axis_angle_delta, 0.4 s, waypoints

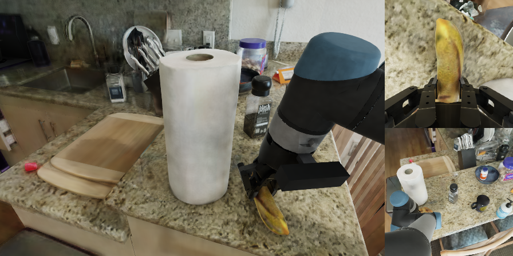R 387 339 33, 23 3 -97, 29 95 10, 28. Camera 156 602 384, 76 -38 -52, -46 -89 -2

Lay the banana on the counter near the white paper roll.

position: -0.3 -0.1 -0.6; rotation: -0.25 0.95 -0.17 0.6; gripper: 5.0
